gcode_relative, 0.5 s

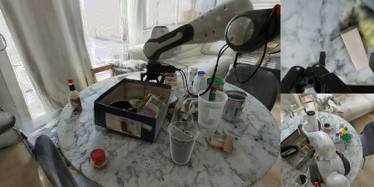R 817 -85 42, 13 7 -99, 47 87 12, 65. Camera 120 519 491, 71 -53 -46, -62 -79 -3

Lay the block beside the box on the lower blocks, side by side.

G91 G1 X0.9 Y1.4 Z-3.6 A-0.2 B0.2 C-0.2 S64.5
